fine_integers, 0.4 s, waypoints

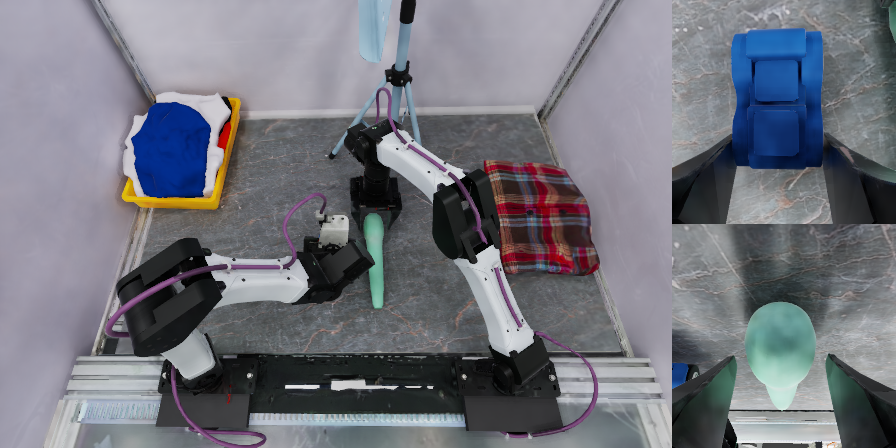R 352 -50 44, -10 1 -99, 2 -100 -1, 66. L 247 58 41, 74 2 -68, -3 -100 -6, 59. Camera -111 14 854, 49 3 -87, 1 -100 -3
35178,-4961,4368,-31272,-290,1619,6629,24685,5829,4083,-28379,798,-12472,5926

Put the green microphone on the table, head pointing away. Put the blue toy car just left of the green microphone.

34723,-9149,9461,-31417,-44,2114,6732,24193,4951,2419,-28476,91,-13061,1878
